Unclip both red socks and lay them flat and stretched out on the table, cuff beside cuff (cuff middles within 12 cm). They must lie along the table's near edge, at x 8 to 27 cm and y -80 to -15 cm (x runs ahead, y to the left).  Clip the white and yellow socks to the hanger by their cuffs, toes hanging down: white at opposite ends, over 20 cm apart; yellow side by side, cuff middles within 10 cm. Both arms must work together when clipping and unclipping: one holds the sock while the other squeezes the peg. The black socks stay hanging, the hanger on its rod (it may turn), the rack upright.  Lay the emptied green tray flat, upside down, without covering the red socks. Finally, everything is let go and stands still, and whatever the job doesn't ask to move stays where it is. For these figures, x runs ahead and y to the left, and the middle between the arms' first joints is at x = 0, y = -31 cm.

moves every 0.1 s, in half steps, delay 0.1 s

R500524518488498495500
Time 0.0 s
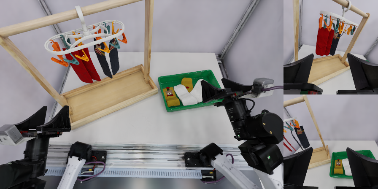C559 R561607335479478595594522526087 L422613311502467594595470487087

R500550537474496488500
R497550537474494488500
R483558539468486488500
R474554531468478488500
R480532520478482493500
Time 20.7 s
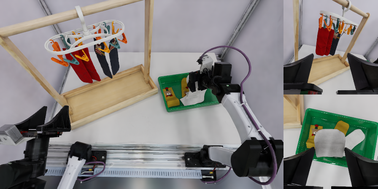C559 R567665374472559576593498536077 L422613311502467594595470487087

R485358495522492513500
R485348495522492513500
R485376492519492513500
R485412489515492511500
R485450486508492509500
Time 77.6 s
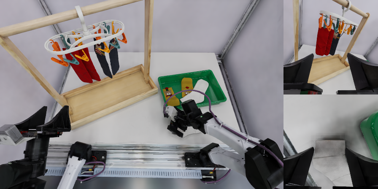C559 R542710327449583523535496593081 L422613311502467594595470487087

R485402492502490533500
R484400490503488534500
R482398489503488534500
R484396488503486534500
R484394488505486536500
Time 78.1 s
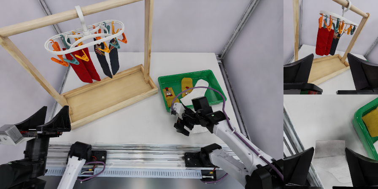C559 R546699327443578524536497593081 L422613311502467594595470487087

R484392485504486539500
R483390483506486540500
R480386483507484542500
R477384483508484543500
R477384483510484545500
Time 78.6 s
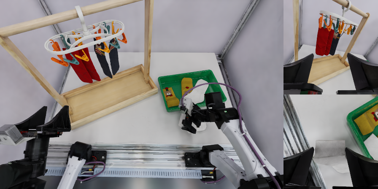C559 R550684326434570525535499594081 L422613311502467594595470487087

R476390481510484545500 L515494527501508507495
R474396483510484545500 L530488550499514514495
R471402482508484543500 L543482574499520520500
R471402485511484543500 L552484590498516525495
R473400487511486543500 L552482590501510528495
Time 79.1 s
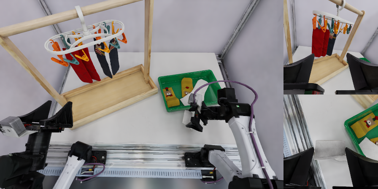C559 R551674325425562525532500595081 L427612317514468594594475478082

R474398488512488545500 L547476584507502526500
R472412490510490539500 L526474554510498518500
R458414507516488537500 L532474552512496516495
R449410526520488533500 L540476552513496518495
R445404543525488532500 L550476560511492519500
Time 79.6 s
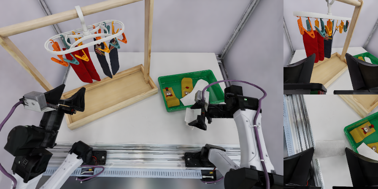C559 R551666325418553523527500596081 L437610330525471593595488471076

R439398558526490533500 L542482575508476522494
R437396565526490536500 L534482579508468522494
R442402558522492534500 L528480560510472515500
R440396562523492536500 L532480552512472514495
R436394564523490536500 L535478549510470512495
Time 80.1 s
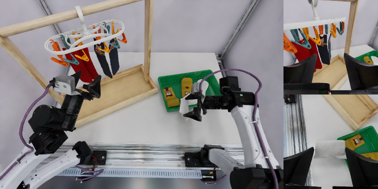C559 R544658334414546523522492597081 L450608343524472593597503476069

R443402550520490533500 L524480537509474508500
R438400554520488533500 L528486539507470508494
R435400556519488534500 L527480535507468505494
R440406544516486531500 L517476520508474501500
R437406547516486531500 L518472521509470498495
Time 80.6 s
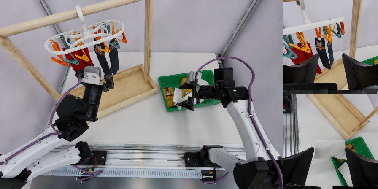C559 R536651346411537525522487597081 L462610353513473595599514490060

R434404549515486532500 L520468523507468496495
R442408537515486529500 L508460512508474491500
R438410541513486531500 L515462514506474489494
R436408542515488532500 L515466511505472485495
R424404547515486535500 L532466515506470482491
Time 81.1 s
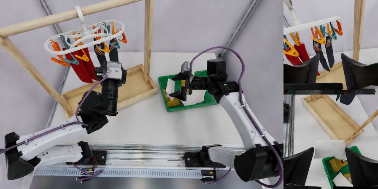C559 R529648355408530526523487597081 L469610358501473596599516503052

R420402551513486536500 L541482517503470482495
R423402551513486536500 L536488514502470477491
R423400548513488536500 L529486509502472472495
R426398543514488538500 L505478515505472475500
R426398537514488538500 L481478521504472480500
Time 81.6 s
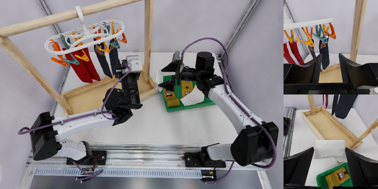C559 R515643367404516523522492597081 L482611363482473595598507521041

R428398533513488539500 L464478529504470489500
R429398528513486539500 L459478535502470493500
R431400521511486540500 L468480528503478497500
R434400515511484540500 L481486514500486500500
R437402510511484543500 L489488502500494503500
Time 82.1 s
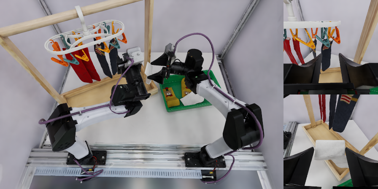C559 R503640375402500521521498598081 L478610368467473590594501534041

R440402504513482542500 L492484499
R456408496515484535500 L493486501
R462408490513484534500 L496486501
R470410487515486532500 L497488503
R468416488513486531500 L497492503
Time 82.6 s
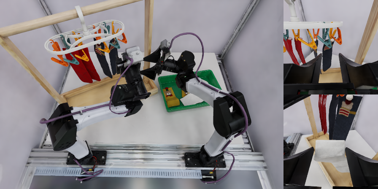C559 R495635379403484517517502599081 L477608368466472590593500536041

R474428485511488525500 L497496503
R477432483510488523500
R481430482511488525500
R479432481512488526500
R477436483511486525500
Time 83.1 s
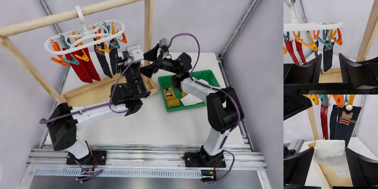C559 R491633379404475515514504599081 L477608368466473590593502536041

R477438483510486523500
R484438482511488519500 L499496498
R493440480512490516500 L499496498
R497442479513492512500
R497446479512492511500
